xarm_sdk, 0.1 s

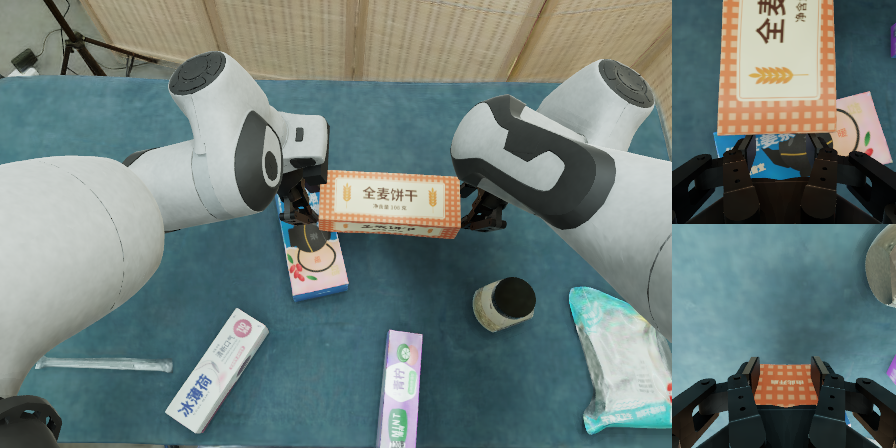R 558 -239 121, -2 26 -96, -100 1 3, 46. L 563 12 115, -4 -34 -94, -100 1 3, 46. Camera 240 -29 852, 36 0 -93, 2 -100 1
right.set_servo_cartesian([558.4, -239.1, 121.1, 178.5, 15.1, -91.2])
right.set_gripper_position(459)
left.set_servo_cartesian([563.4, 11.7, 114.8, 177.9, -19.9, -89.9])
left.set_gripper_position(461)

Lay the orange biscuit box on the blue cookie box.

right.set_servo_cartesian([557.1, -189.0, 123.2, 180.0, 15.2, -89.8])
left.set_servo_cartesian([555.6, 44.1, 120.7, 180.0, -21.9, -89.2])
